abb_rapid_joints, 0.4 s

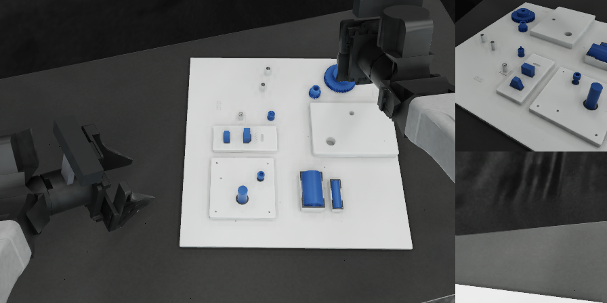R joints -8 124 94 0 0 0, 591 -337 100, 85 -12 -50, -15 -99 -1, 47. L joints -6 120 87 -18 58 46, 471 76 90, 25 -88 -41, -96 -28 1, 73. Camera 169 6 763, 42 -11 -90, -27 -96 -1
T_ROB_R: MoveAbsJ [-8.4,123.9,94.0,-0.3,0.1,0.4], vmax, fine, tool0;
T_ROB_R: g_MoveTo 47.2;
T_ROB_L: MoveAbsJ [-6.0,119.8,86.7,-17.5,57.8,45.5], vmax, fine, tool0;
T_ROB_L: g_MoveTo 73.2;

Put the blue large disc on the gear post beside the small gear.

T_ROB_R: MoveAbsJ [-8.5,133.6,101.3,-2.8,-0.2,0.0], vmax, fine, tool0;
T_ROB_R: g_MoveTo 47.1;
